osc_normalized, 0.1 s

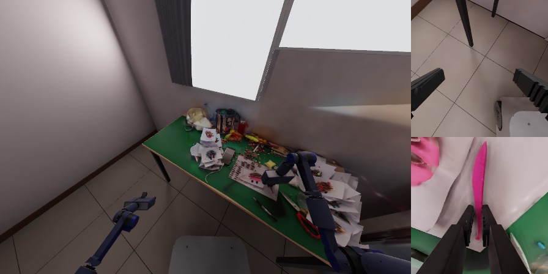R 503 -387 14, 0 0 -100, 6 -100 0, 9. L 463 437 -138, 56 1 -83, 1 -100 0, 82. Base. Camera 176 0 746, 72 3 -69, 2 -100 -2

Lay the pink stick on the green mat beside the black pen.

[0.002, 0.004, 0.056, -0.003, -0.002, 0.004, 0.90, 0.000, 0.000, 0.000, 0.000, 0.000, 0.000, -1.00, 0.000, 0.000, 0.000]
